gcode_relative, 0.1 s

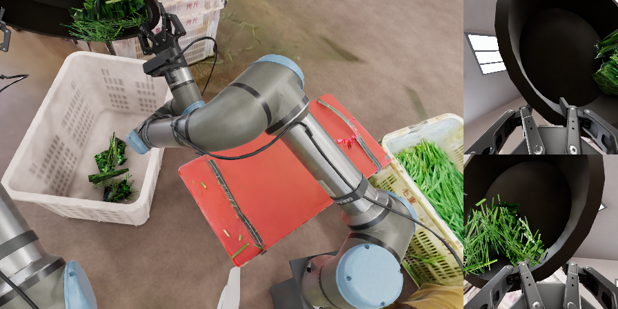R 752 1 336, 78 29 55, -15 -77 62, 63. L 793 398 339, 68 -48 55, -4 -78 -63, 61. Camera -2 -3 857, 46 -21 -86, -21 -97 12

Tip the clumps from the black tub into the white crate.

T1 G91 G1 X-0.1 Y0.1 Z2.6 A0.0 B-1.3 C0.2 S21.7
T2 G91 G1 X-0.1 Y0.1 Z2.6 A0.2 B-1.5 C-0.2 S21.4
